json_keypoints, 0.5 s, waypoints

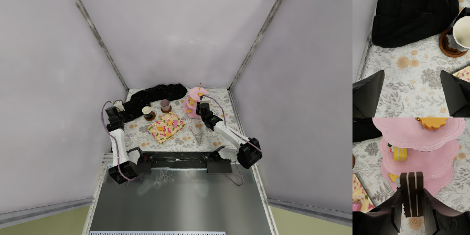R 349 -167 211, 92 7 -39, 6 -100 -3, 28. L 264 397 223, 79 18 -59, 22 -97 0, 83. Camera -168 3 961, 49 2 -87, 0 -100 -2
{"right": {"points": [238.3, -175.2, 257.8, 347.2, -143.4, 212.1, 350.1, -190.9, 210.7]}, "left": {"points": [169.6, 375.0, 294.1, 275.7, 346.6, 223.4, 252.5, 447.2, 223.5]}}

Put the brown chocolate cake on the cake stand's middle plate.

{"right": {"points": [243.6, -180.6, 240.9, 349.9, -152.6, 188.7, 352.9, -193.4, 189.1]}, "left": {"points": [169.5, 375.0, 294.3, 275.7, 346.5, 223.6, 252.5, 447.3, 223.8]}}
